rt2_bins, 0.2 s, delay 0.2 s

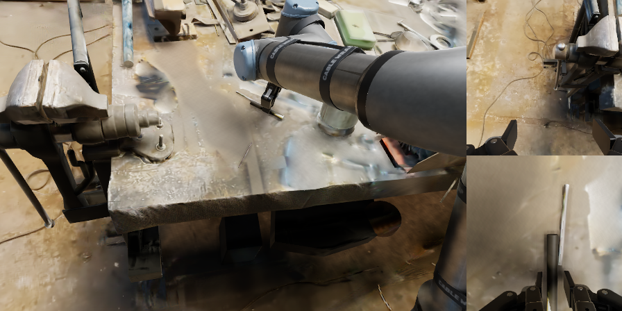R 660 -389 24, 0 0 -100, 72 -70 0, 28. L 375 366 369, 46 -3 -89, 1 -100 3, 87. Camera 76 0 699, 52 -28 -81, -29 -95 14

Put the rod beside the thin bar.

0 128 128 126 128 128 128 172 128 128 128 128 128 128 1
